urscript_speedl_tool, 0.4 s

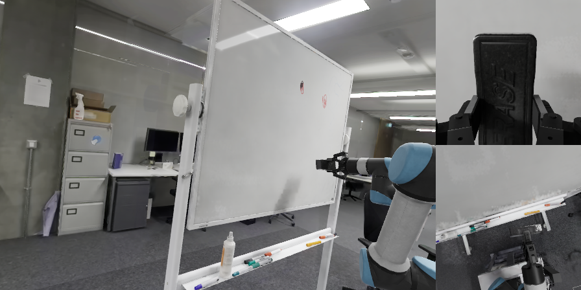R 586 85 1202, -51 16 85, 7 99 -15, 42. Camera 576, 1 5 100, 99 -14 0

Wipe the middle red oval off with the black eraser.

speedl(in_tool([0.006, 0.227, 0.139, -0.78, 0.02, -0.03]), a=5)
rq_move(246)
